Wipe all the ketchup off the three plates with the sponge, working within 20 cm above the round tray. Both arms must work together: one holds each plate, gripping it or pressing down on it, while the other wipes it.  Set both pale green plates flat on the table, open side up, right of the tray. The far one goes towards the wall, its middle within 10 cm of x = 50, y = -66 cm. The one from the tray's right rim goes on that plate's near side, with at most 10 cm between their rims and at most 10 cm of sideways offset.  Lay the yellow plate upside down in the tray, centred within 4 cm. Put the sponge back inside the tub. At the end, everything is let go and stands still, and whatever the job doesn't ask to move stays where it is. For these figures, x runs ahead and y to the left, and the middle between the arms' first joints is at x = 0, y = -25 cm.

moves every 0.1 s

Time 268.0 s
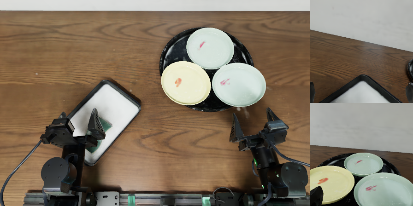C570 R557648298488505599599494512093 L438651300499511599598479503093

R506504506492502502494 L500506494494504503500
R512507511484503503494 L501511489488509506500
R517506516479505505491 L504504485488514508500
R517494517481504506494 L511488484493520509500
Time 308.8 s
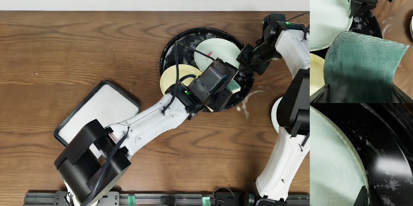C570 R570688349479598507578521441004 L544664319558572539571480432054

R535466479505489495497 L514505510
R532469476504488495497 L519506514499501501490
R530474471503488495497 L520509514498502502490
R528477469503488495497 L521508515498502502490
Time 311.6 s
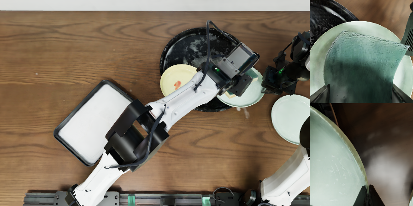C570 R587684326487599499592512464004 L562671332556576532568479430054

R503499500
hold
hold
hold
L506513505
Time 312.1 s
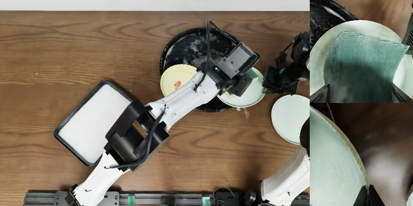C570 R587684326488599499592511463004 L562671332557576532568479430054

L513525509500500502490
L516534511499500503490
L514541505498500504490
L512541499499500503490
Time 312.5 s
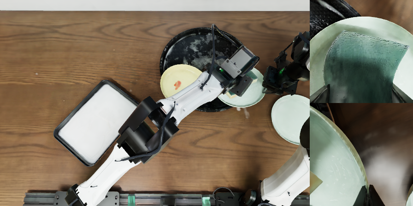C570 R587684326488599499592511463004 L566683335555578530568479430054

L509527497
L510520499500500501490
L508519501499500501490
L499526503
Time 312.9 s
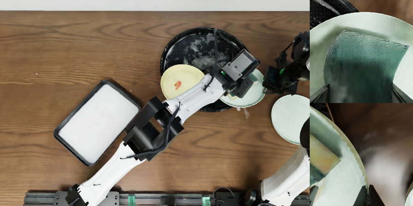C570 R588684326489599498592510463004 L569687336556577531568479429054

L487533503497499501490
L482532493499499501490
L477533478499499503490
R498500501 L481531470497499507490
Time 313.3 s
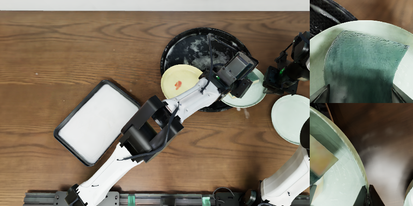C570 R588684326490599498592509463004 L569686337561571535566478428054

L487531468495498511490
L500529474492499511490
L509526477490500511490
L514526489489502508490
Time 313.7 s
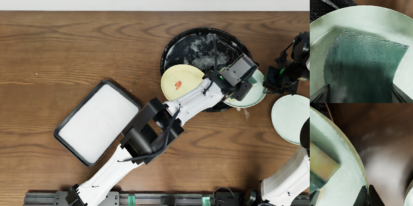C570 R588684326490599498592509463004 L568687334555577533569481430054

L516526501490502504490
L507527506492502501490
L496530509493501499490
R498500501 L483532502495500499490
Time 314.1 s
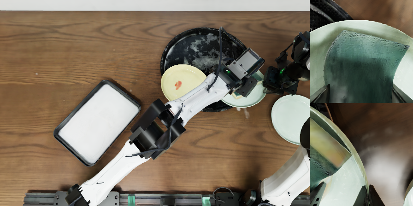C570 R588684326489599498592509463004 L573686337557576529566477429054

L474533497498499499490
L468535483498498503490
L468535472498498506490
L478533468496498509490
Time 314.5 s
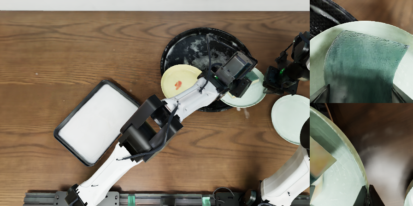C570 R588684326489599498592509462004 L569686337563570534565477428054

L487531467494498510490
L501529473492499511490
L510527476490500510490
L515526487489502507490
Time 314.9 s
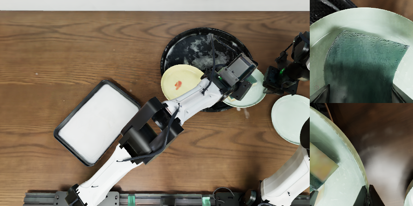C570 R588684326489599498592509462004 L568687334557575533568479430054

L516527499489502504490
L507528505491502501490
L496530508492501499490
L487527496495500500490
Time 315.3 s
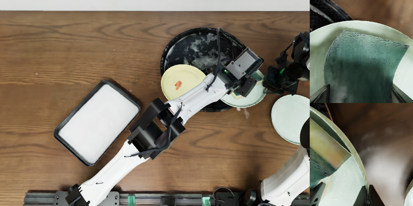C570 R588684326489599498592509462004 L573686337559575529566476429054

L483522488498499500490
L483513485498498504490
L486502486497498507490
L485488495498498508490
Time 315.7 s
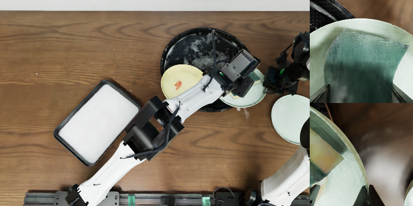C570 R588684326489599498592509462004 L570687336559575530567476429054

L486472500500498506490
L489459506503499504490
R500496501 L488449509505499500490
R501494501 L489444511507499497490
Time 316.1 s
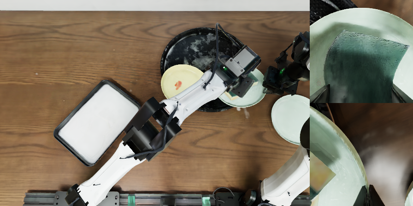C570 R588684325489599498592510462004 L567683334553581526567478429054

R502492503 L486449510506499497490
R503485507 L480443511506498497490
R504479509 L476438511505498497490
R504480509 L481447508505498496490
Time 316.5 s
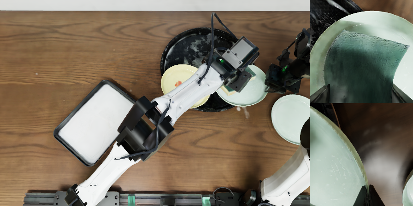C570 R588680326488599497592510462004 L562674336552581527568480430054

R504485508 L489457507505499495490
R503489506 L495470503504500496490
R503492505 L496480500503500498490
R503494505 L496481500502500498490
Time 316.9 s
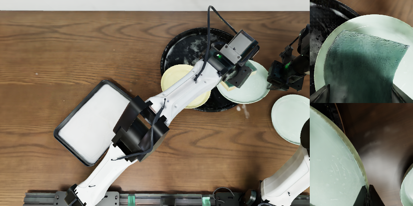C570 R588677327488599498592510462004 L561669337553580529568480430054

R502496504 L496482500502499498490
R502496504 L496483500502499498490
R502497504 L496486500
R502497504 L498493501
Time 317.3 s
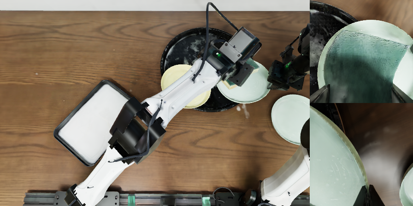C570 R589677327488599498592510462004 L560664337555578531568480429054

R501497503 L498501502
R501498501 L498506502
L499506501
L500505500
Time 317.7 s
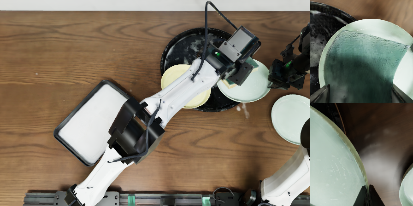C570 R589677328489599499592510462004 L560664337555578531568480429054

L500504500
L500504500
L501504500
L500504500
L500503500
L500503500
L500503500
L500503500
L500503500
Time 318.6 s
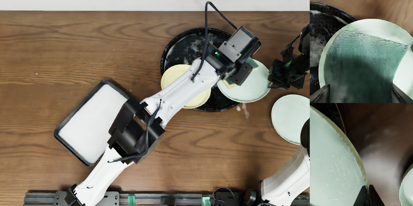C570 R589677328489599499592510462004 L560664337555578531568480429054

L500503500
L500502500
L501502500
L501502500
L501502500
L501502500
R512497505501508501497 L488505498500498503490
R524495510503516502497 L475508496499495506490
R535498514505523503497 L463507493499493508490
R536505512504526505497 L459490497502491507490
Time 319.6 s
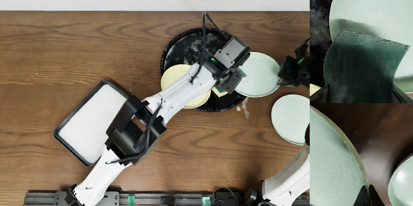C570 R598675329489599503586511450004 L552674334546585528572483433054

R533511512504527506497 L459476500505490505490
R533512515506528506497 L459477501505490505490
R533514514506529506497 L458485499504490506490
R532516513506529506497 L458490499503490507490
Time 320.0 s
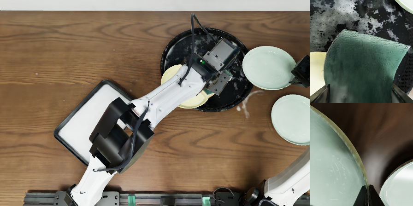C570 R610678332489599512569517430004 L539673332536588533578491439054

R531519513506529506497 L457492499503489507490
R529521513506528507497 L458490499503489507490
R518516510504521506497 L470487500504492504490
R513515508503518506497 L472486500504493504490
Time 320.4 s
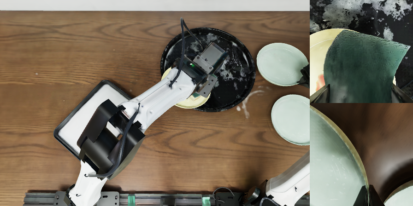C570 R619684335490598520550522416004 L529675331526590535584498445054

R511514510504516505497 L472488498503493504490
R512515509504515504497 L472489499503493504490
R508514505502512504497 L478488501503494503490
R503513502501508504497 L481488500502495503490
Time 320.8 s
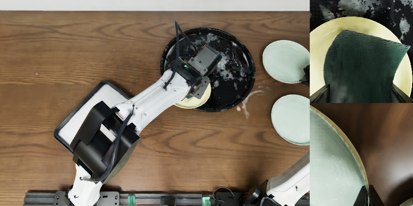C570 R623686337492597524540526412004 L522675331519591537586502449054

R500513502500506504497 L482488499502495502490
R500514501500505504497 L482488499502496502490
R500515500500504504497 L483488500503496502490
R500513501501504503497 L484488500503496501490
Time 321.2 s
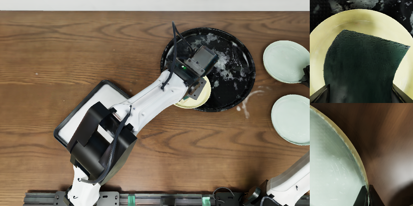C570 R624688338492596525537526411004 L519676330516592537587505451054

R499513500501504503497 L484488499502496501490
R498514499500504504497 L485488500502496501490
R496516496499503505497 L486487501503496501490
R496515496498503505497 L489488500503497501490
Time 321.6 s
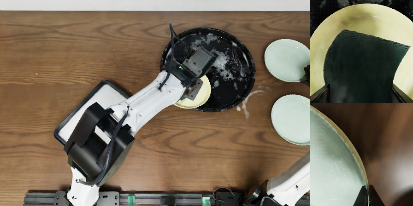C570 R625688339492596527536528411004 L516676330513592538588506453054

R496514496498503504497 L491488500502498500490
R496512497499502504497 L493487500
R496511497499502503497 L494487500
R496511497499502503497 L494487500
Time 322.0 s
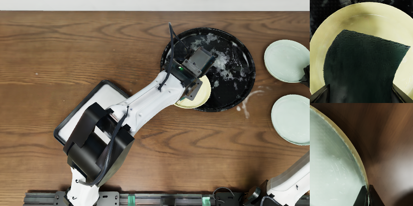C570 R625689339492596526535528411004 L515676330513592538588507454054

R496510497499502503497 L494487500
R496508497499502503497 L495489501
R498504499 L497493501
L498499500
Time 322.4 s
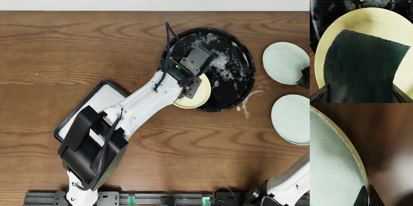C570 R624692338490596525533528410004 L514673330513591540589507455054

L499502499
hold
hold
hold
hold
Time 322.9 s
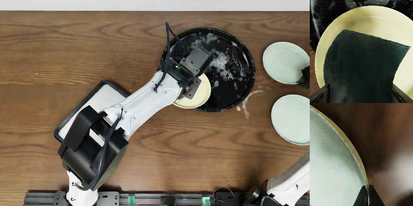C570 R624692338489596526533528410004 L514673330513591539589507455054

R500499500500499500527
R500498500500499500527
R501485497500498500518
R501471494
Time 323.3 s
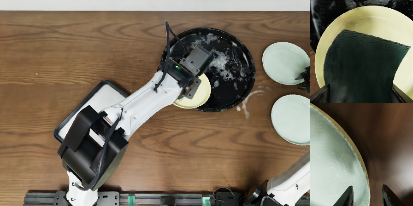C570 R623692336487596524532527409030 L514673330513591539589507455054

R496460496501493499500
R494449504505488497500
R484448509507483497500
R475450511509479497500
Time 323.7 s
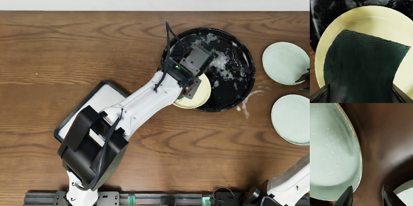C570 R620686333481596519537525411030 L514673330513591539589507455054

R466460511508477498500
R457468511508475498500
R453475509507475499500
R450479503505476500500
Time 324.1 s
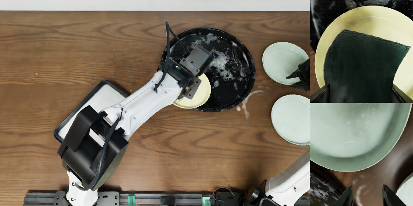C570 R610681335476595518553529420030 L514673330513591539589507455054

R450482501504476501500
R450483500504476502500
R451483500505476502500
R450483500505476502500
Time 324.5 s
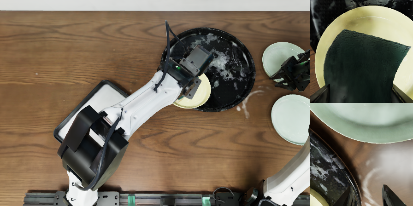C570 R593682334468594512569532435030 L514673330513591539589507455054

R450482500505476502500
R450483500505476502500
R450483499505476502500
R451483498505476502500
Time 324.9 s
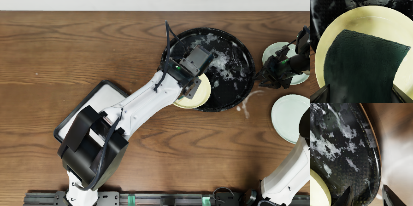C570 R578681334462593504580535451030 L514673330513591539589507455054

R451483498505477503500
R451484498505477503500
R454485498505478503500
R459486498505480503500
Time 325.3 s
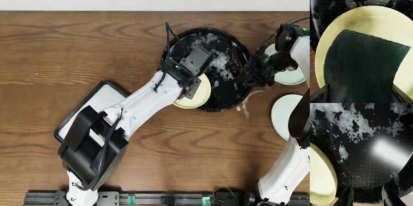C570 R564681333459591497587538468030 L514673330513591539589507455054

R465486499504483502500
R477487501504488501500
R480488503504489501500
R482488504505490501500
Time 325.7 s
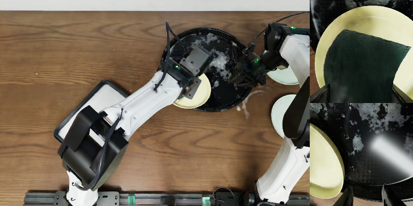C570 R558680332458590493589540477030 L514673330513591539589507455054

R481488505505490501500
R481489504504490501500
R483489505504491501500
R484491505504492501500
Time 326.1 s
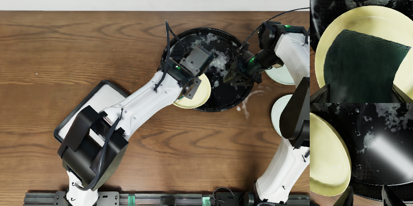C570 R554679332458590491590541483030 L514673330513591539589507455054

R484492504503492501500
R484493503502492501500
R487493504503493501500
R490494504503494501500
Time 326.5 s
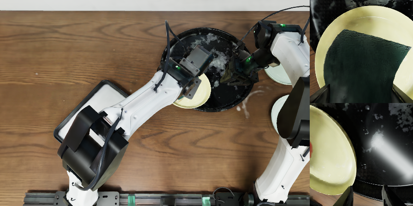C570 R552679332457590490590541486030 L514673330513591539589507455054

R492494504503495501500
R493494504503495501500
R493494504502496501500
R493494504502496501500
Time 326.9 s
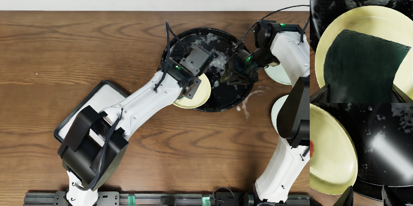C570 R551679332457590490590542488030 L514673330513591539589507455054

R494495503502497500500
R496497502
R498498501
R500498501
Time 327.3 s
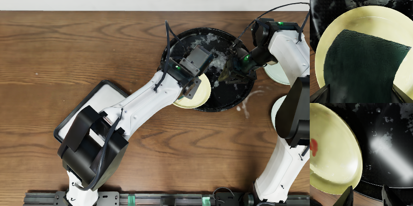C570 R550678333457590490590542491030 L514673330513591539589507455054

hold
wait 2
R492510497
R486518494
R483522490
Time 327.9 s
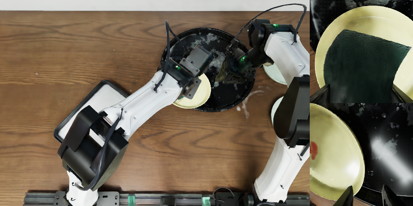C570 R547681334457590491590542494030 L514673330513591539589507455054

R486521487496501499500
R491518490497502499500
R494516491497503499500
R495516492497503499500
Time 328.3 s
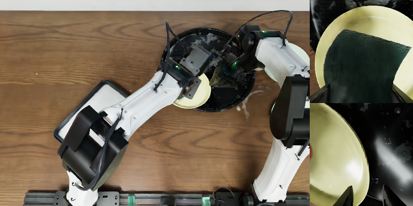C570 R543685333458590491591542495030 L514673330513591539589507455054

R496515492497503499500
R496515492497503500500
R497516492496503500500
R498514492496503500500
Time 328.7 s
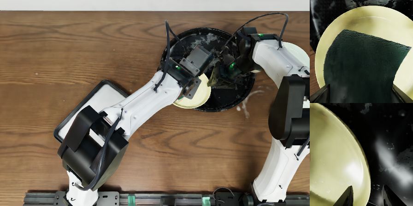C570 R542687333458590492591542495030 L514673330513591539589507455054

R497515492496502500500
R496516491495502500500
R497515491495502500500
R498513491496502500500
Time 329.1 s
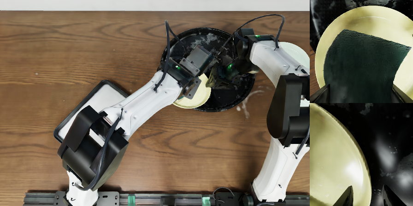C570 R541689333458590491591542495030 L514673330513591539589507455054

R499510492496503500500
R499509492496503500500
R499509492496502500500
R499509492496502500500
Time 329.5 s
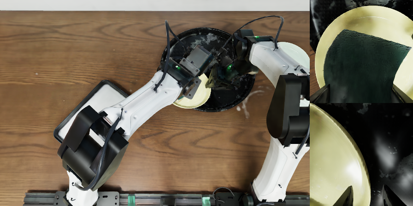C570 R541690332458590491591542494030 L514673330513591539589507455054

R500507493497502500500
R500505496
R500502498
hold
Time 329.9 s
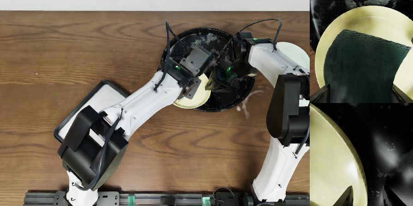C570 R541692331458590489591542491030 L514673330513591539589507455054

hold
hold
hold
R500500500500500500470 L508511507
R500500500500500500470 L516521514499500501490
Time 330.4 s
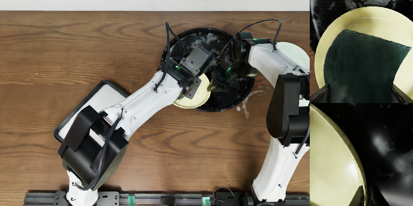C570 R541692331458590489590542491009 L514673330513591540589507455054

R500499500500500500491 L520528518
L516536514498499502490
L511537509
L509525506
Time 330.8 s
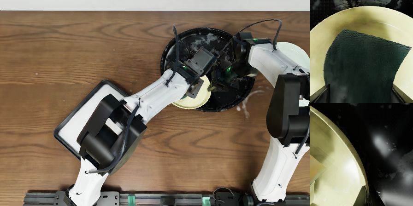C570 R541692331457590489590542490004 L518684334511592538589508455054

L505523504498499501490
L502526503496500502490
L495526507497500501490
L487524510497500499490
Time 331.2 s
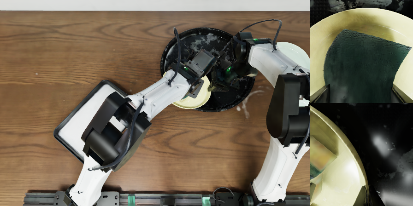C570 R541692331457590489590542490004 L519687336512591539589507456054

L483523497498501500490
L479521483499501501490
L485520473497501504490
L491521468495501507490
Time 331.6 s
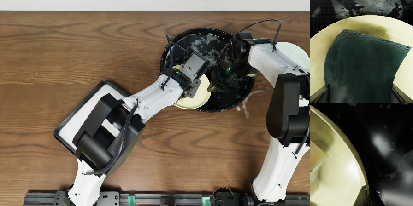C570 R541692330457590489590542490004 L518687336517588544590504456054

L501524476492500508490
L511525480490500508490
R501500502 L513526492488500507490
R502500502 L515527506488500504490
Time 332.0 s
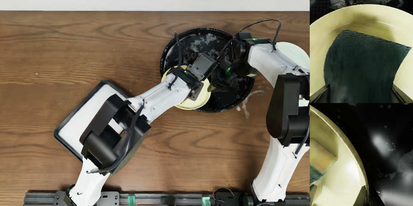C570 R541692330457590489590542491004 L519688334509592539590509457054

R501500502 L507525511490500500490
R501500502 L499524514492500498490
L486522506495501497490
L477520501497501497490
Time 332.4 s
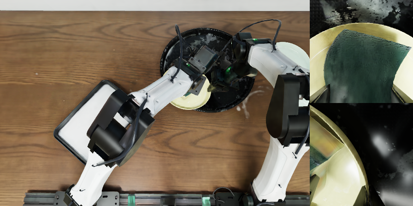C570 R541692330457590489590542491004 L521688338515591538590504456054

L474519486499501500490
L473517475499501502490
L481519470497500505490
L489521467494500507490
